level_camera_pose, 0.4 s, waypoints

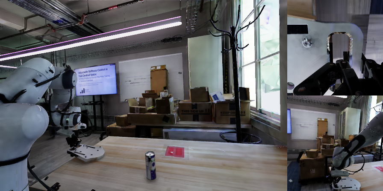R -586 433 1010, -15 99 4, -94 -16 30, 20. Camera 473, 0 4 100, 100 6 0
R354608502485599504406484530020

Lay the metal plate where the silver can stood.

R354606502485599504406484529000
